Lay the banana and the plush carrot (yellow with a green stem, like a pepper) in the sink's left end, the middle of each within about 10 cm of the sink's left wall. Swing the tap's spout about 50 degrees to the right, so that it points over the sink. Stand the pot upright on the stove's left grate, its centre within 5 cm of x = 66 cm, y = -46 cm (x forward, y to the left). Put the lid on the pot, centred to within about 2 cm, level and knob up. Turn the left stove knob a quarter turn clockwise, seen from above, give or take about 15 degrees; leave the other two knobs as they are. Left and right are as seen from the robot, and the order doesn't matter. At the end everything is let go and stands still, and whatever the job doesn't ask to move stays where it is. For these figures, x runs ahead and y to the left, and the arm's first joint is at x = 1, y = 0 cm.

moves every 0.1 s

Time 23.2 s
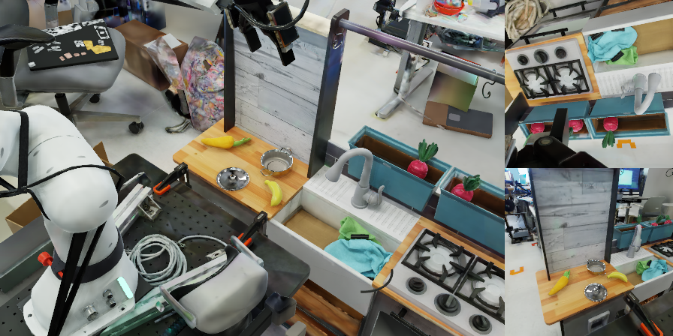C544 R510612430532595496445522581085e391563363

R500510508
R499519515
R499529524500500501500
R499536530
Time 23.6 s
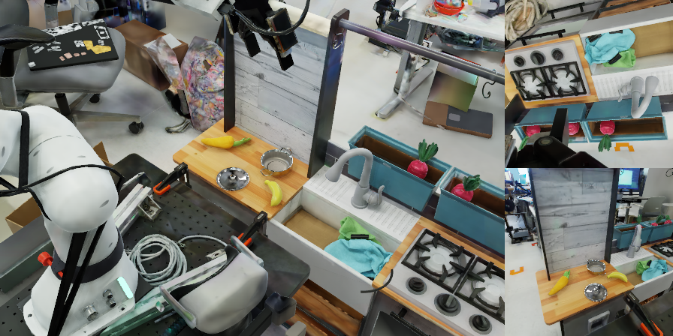C544 R510617433531595495444522580085e392562364

R499538533502500501500
R499539534
R499538534502501502500
R499538533
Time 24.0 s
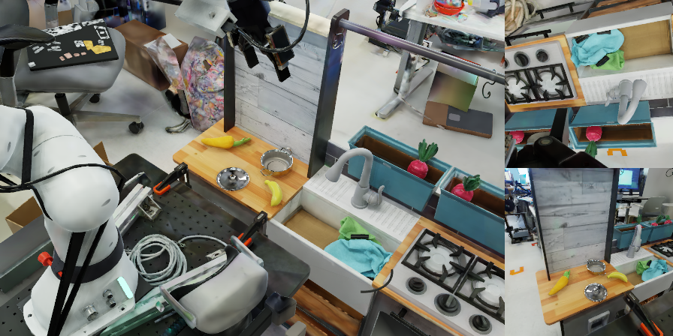C544 R510628442530595496443522579085e397559368

R499537534
R499537534502501501500
R499538534
R499538534502501502500
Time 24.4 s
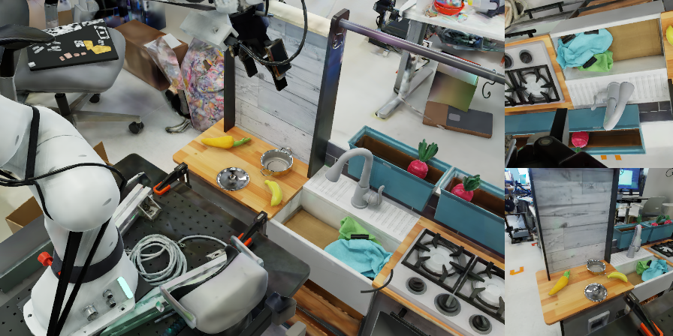C544 R509639451529596496442521579085e403555373

R499538533502501502500
R499538534502501502500
R499538534502501502500
R499538534502501502500
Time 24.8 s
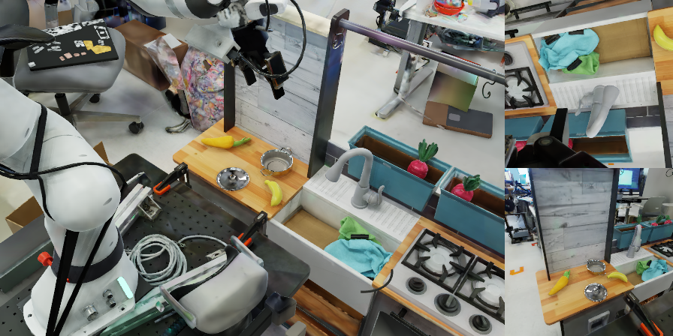C544 R509651460527596497442519579085e411552380

R499538534
R499538534502501502500
R500537534
R501536535
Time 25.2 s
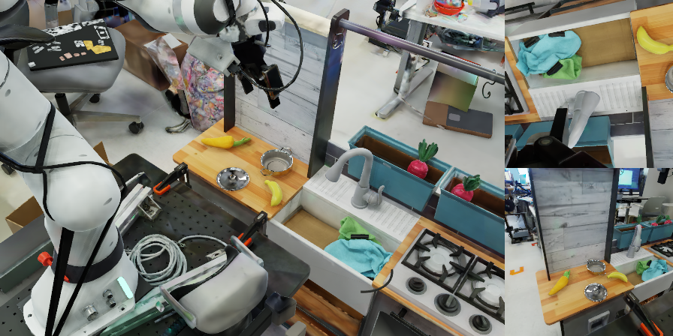C544 R507663468525597498441517579085e419551388

R503535535501501501500
R504535536
R506536536
R506536537501500500500
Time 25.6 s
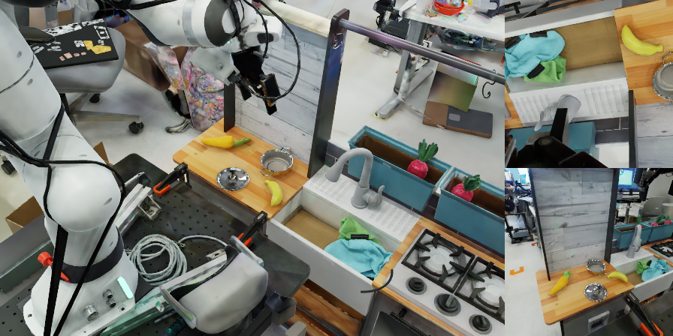C544 R506673477524597498441516579085e428551397

R506537537
R506537537501500501500
R506537536
R506537537
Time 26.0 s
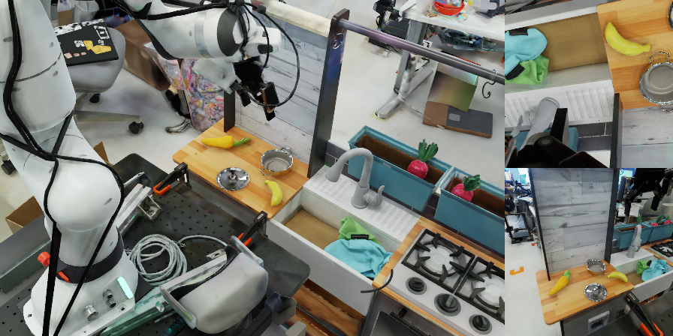C544 R506685485523597499440515578085e439553406

R505538537501501501500
R504538538
R504538539
R504538539502501501500
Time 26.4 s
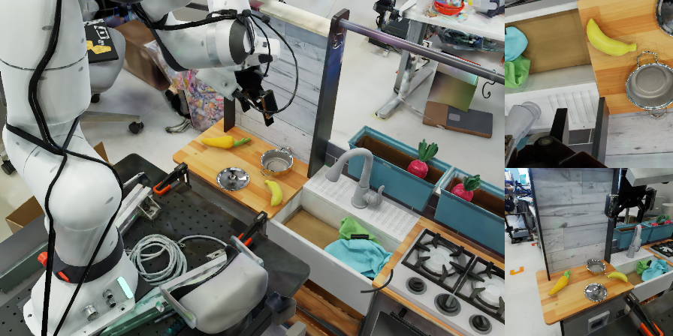C544 R506696494521598499439514578085e449558415

R505538539
R506539538
R507539537501500500500
R507539537
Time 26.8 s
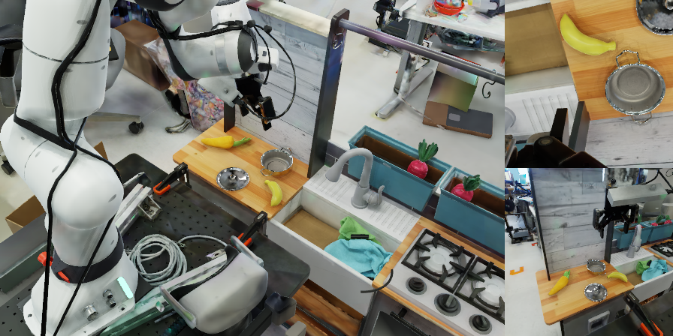C544 R505707503519598499439512578085e457566424

R507539537501500500500
R507539537
R508540537502501500500
R509540536
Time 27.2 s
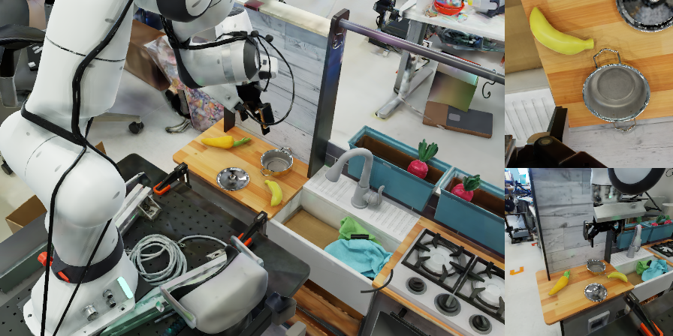C544 R505718512517599500438511578085e462574433

R510541535501501500500
R511542534
R513542534
R514541532501500499500
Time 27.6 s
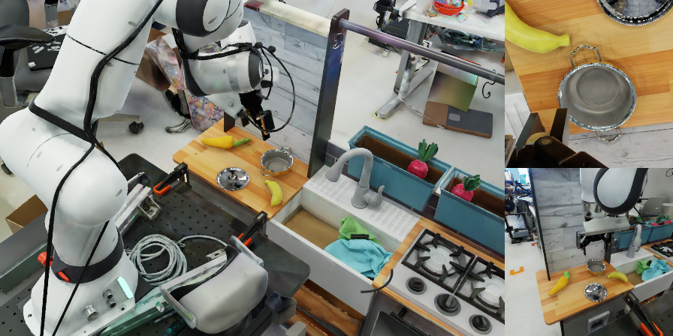C544 R505730520515599500438510578085e467585441

R513531525
R514527521
R514523519
R514520517501500497500
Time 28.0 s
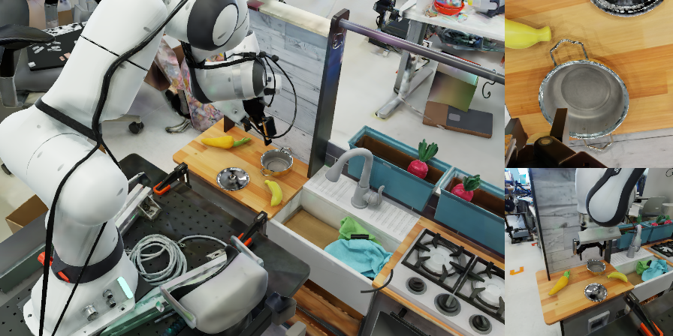C544 R507738524515599500438509578085e469593446

R513518516501500497500
R511513513
R510511511
R510509510
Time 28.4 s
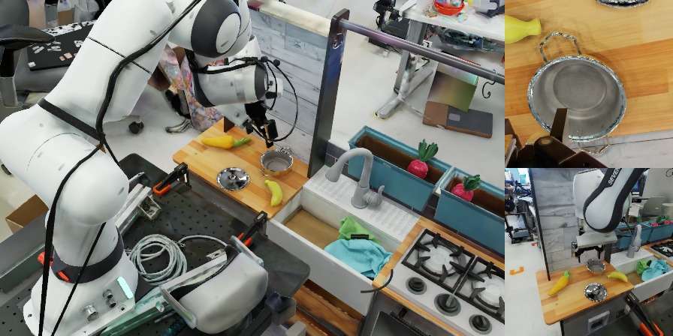C544 R508743527515599500438509578085e470598448

R510509509
R510509509
R509509508
R509509508
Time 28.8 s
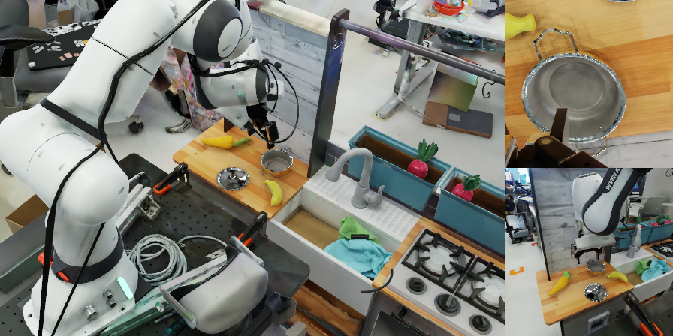C544 R509745528515599500438509578085e471600449

R508506507
R508503506
R507501505
R507500505
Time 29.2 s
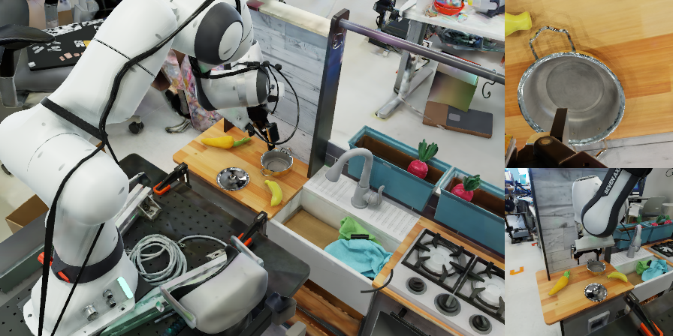C544 R510747528515599500438509578085e471602450

R507499504
R506499504
R505500503
R503500502
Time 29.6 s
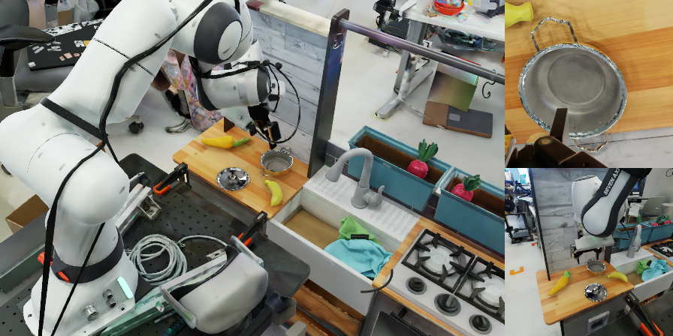C544 R511746529517599500438510578085e471602450

hold
hold
hold
hold
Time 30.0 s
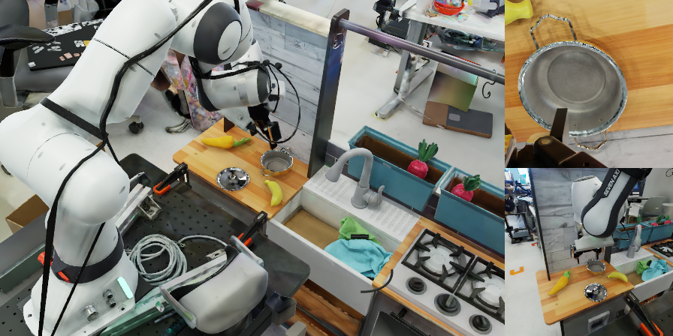C544 R511747529517599501438510578085e471603450

hold
R502510501500500500460
R504519503500500500460
R504520503500500500460
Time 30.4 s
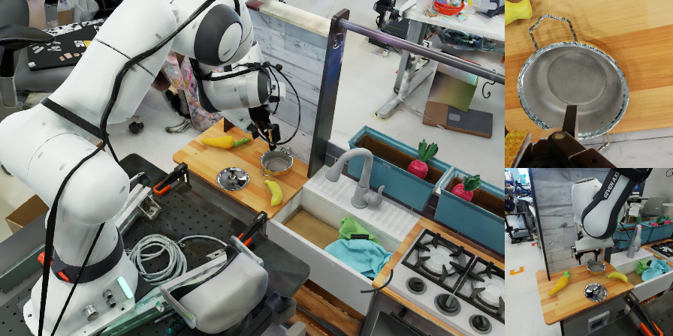C544 R512748529517599501438510578073e471604451

R504523504500500500462
R504522504500500500471
R504519504501500500480
R504516504501500500489
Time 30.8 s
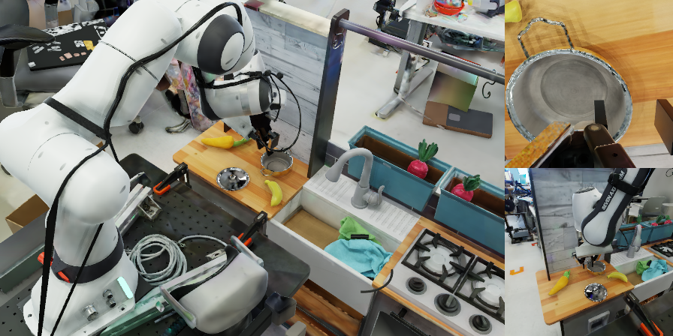C544 R512754530517599500439510578036e472609452

R504513503
R503511502
R503510502
R503509502
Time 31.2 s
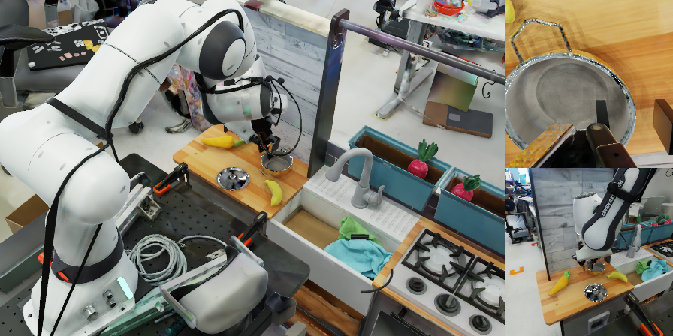C544 R513758530517599501439510578034e472612453

R502509502
R502506502
R501504502
R501502501
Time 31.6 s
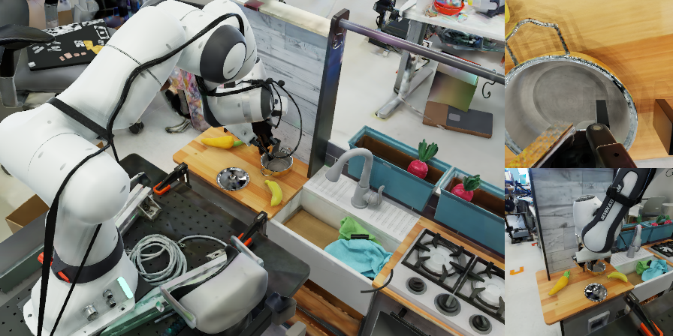C544 R514760530517599501439510578034e472615453

hold
R501500500500499500466
R501500500500499500466
R500500500500499500469
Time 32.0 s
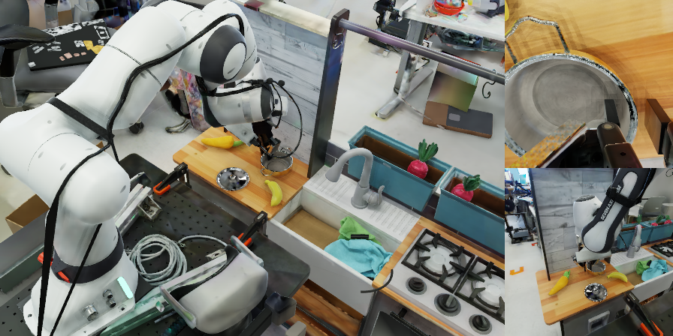C544 R514760530517599501439510578022e472615453

R500500500500499500478
R500500500499499500487
R500500500499500500493
R500500500499500500493
R495487494499498500493
R491473488499496500493
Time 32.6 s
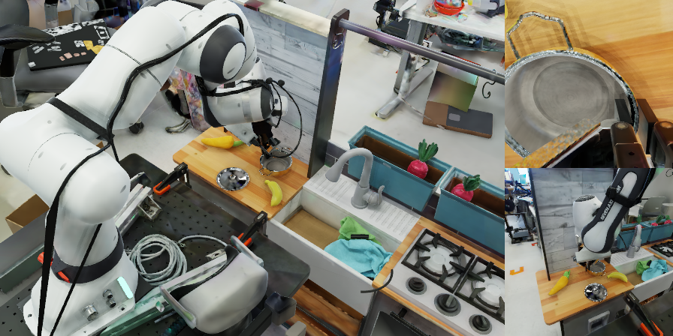C544 R514760531517598501438510578008e472614453

R489461478499493501493
R489450468499492501493
R495453456499492501493
R500459447499492501493
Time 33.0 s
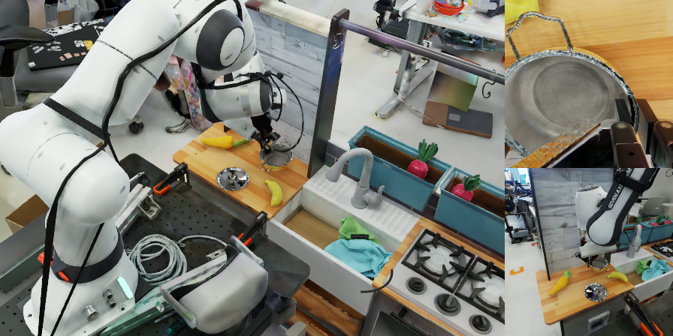C544 R513751526518598502433511573008e472605450

R506471442500492502493
R508481440500492502493
R510487441500493502493
R510489444500493502493
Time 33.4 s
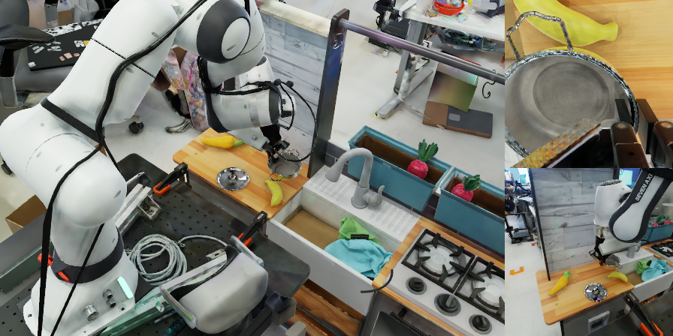C544 R519748512518598503428511569007e475598444

R510488447500493501493
R510487449500492501493
R511486450500492501493
R511486451500493501493
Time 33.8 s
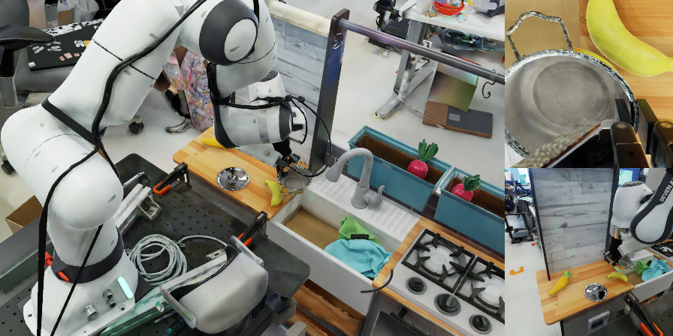C544 R524749498517598504424511564007e479595438

R513487452500493501493
R514487452500493501493
R515487454501492501493
R516487455501492501493
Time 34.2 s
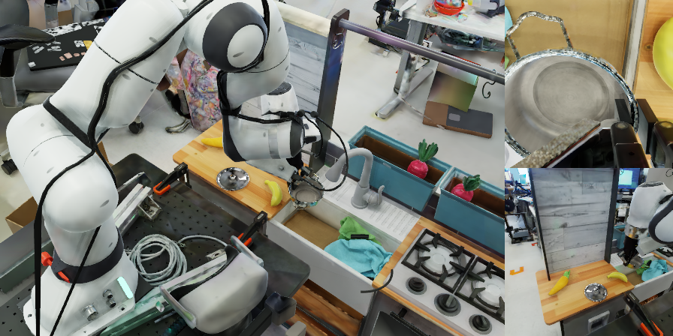C544 R531748485517598505420511558007e483593431

R517487456501492501493
R518487457501492501493
R519487459501492501493
R519488462501492501493
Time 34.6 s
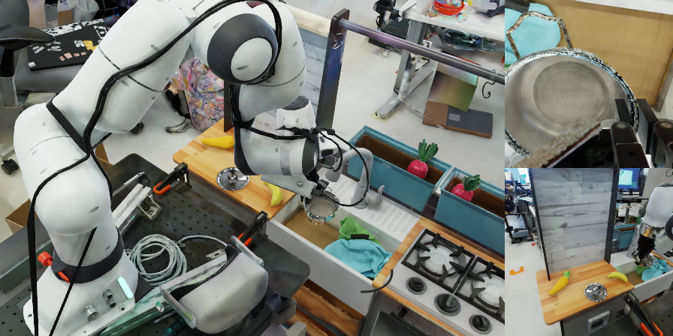C544 R539748472517598505416511553007e488593423

R520488464501492501493
R521488466502492502493
R523488468502492502493
R526489469501492501493
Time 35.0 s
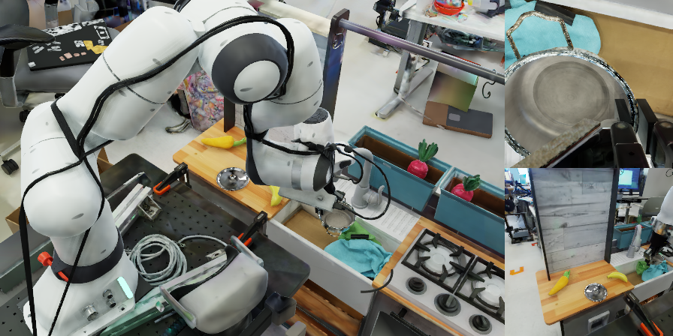C544 R548747461516598508412511546007e493593412

R529492470500492501493
R532493472500492501493
R534495476500492501493
R536497478500492502493
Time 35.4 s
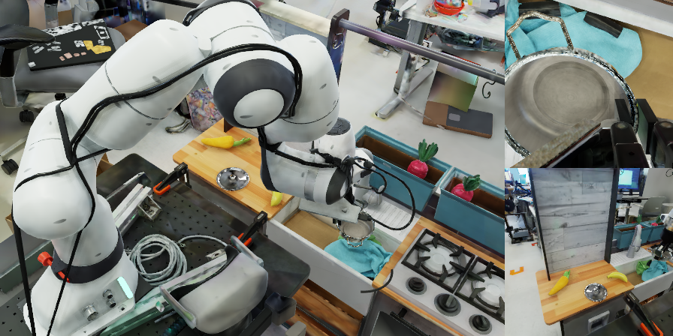C544 R558745451516598508409512539007e496594401

R538498480501493502493
R539499482501493502493
R541499484501493502493
R542499486501493502493
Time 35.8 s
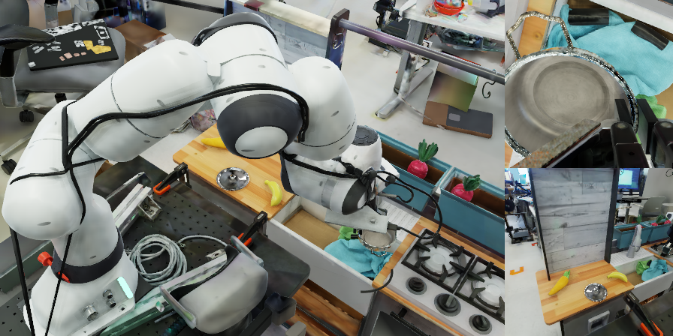C544 R570745444515598509406512532007e499598392

R543498489502493502493
R544498491502493502493
R545498492502493502493
R546498493502494502493
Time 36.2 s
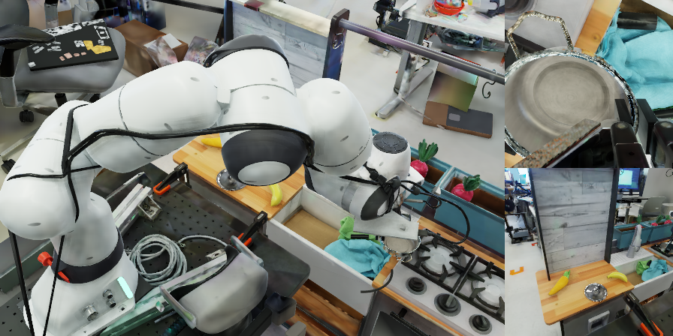C544 R582745439515598509404512525007e502604386

R547498495502494502493
R548498496502494502493
R549498498503493502493
R547498500503494502493
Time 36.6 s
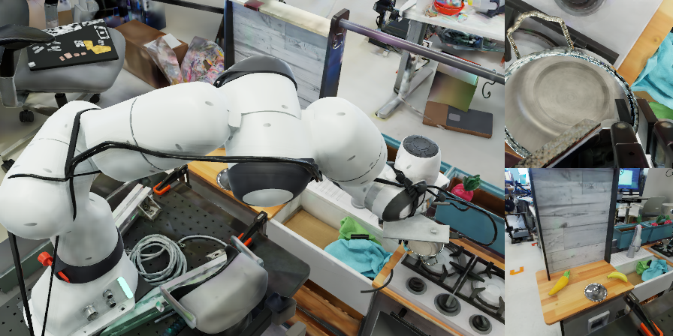C544 R596744436514599509402512519007e504612384

R536498502503496502493
R531503503503497502493
R526505504503497502493
R523506504503497502493
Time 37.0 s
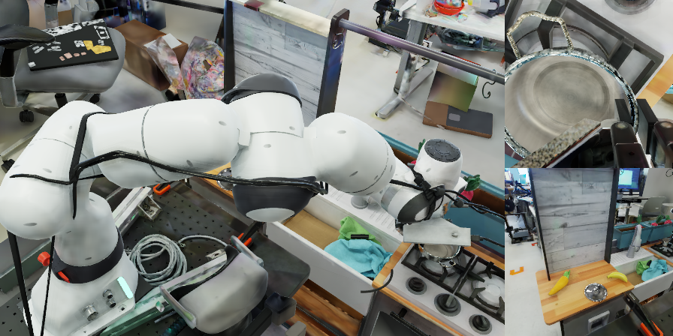C544 R605746434513599510402512515007e506620385

R521505505503497502493
R515506506503498502493
R510506506503499502493
R506506506502500502493
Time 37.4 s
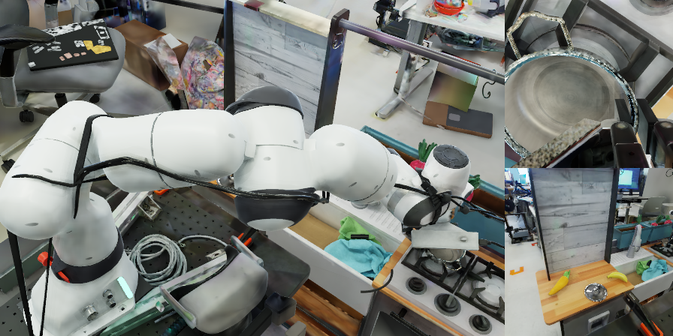C544 R608749434513599511402511513007e507626386

R504505506502500502493
R503504505
R503504504
R502501503
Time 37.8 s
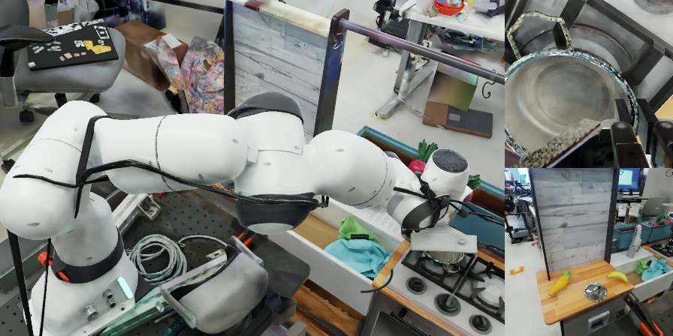C544 R609752435513599511402511513007e507629387

R502498503
R501498503
R500498503
R500498502
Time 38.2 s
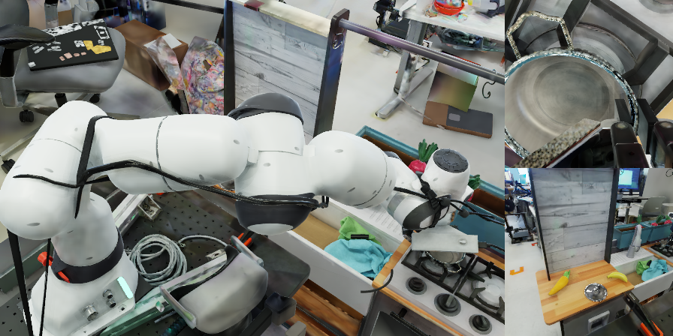C544 R609752435513599511402511514007e507630387

R499498502
R499498502
R499498502
R500498502
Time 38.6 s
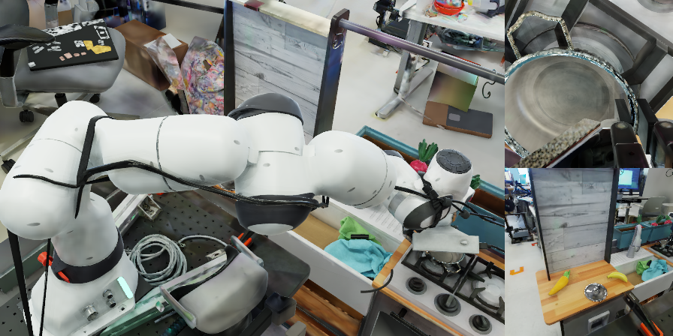C544 R609752435511599512401510513007e507630387

R500498502
R501498501
R501499501
hold
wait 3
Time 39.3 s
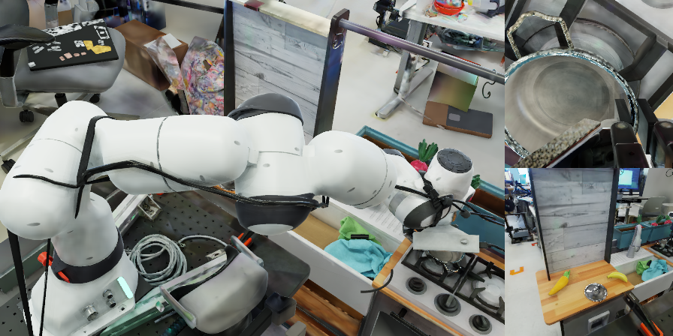C544 R609752436511599512401510514007e507630388

R500499499500500500527
R500499499500500500527
R500499499500500500526
R499500500500500500517
